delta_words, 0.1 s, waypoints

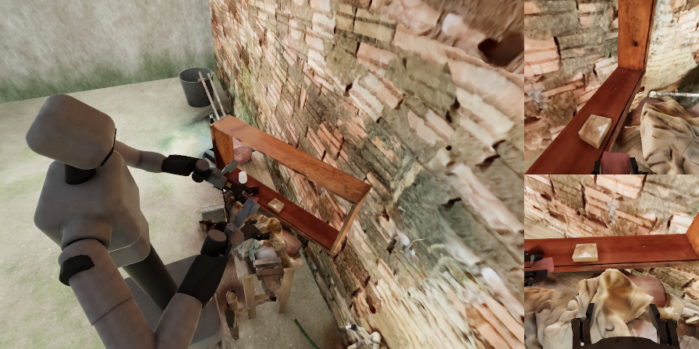R -2 845 534, 56 58 59, 72 0 -69, 70. L -49 901 730, 85 48 -22, -25 0 -97, 39. Camera 1017, 0 71 70, 100 0 0

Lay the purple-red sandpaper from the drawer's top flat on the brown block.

R right 0 open 1 L right 65 down 17 away 6 cw 4 close 16
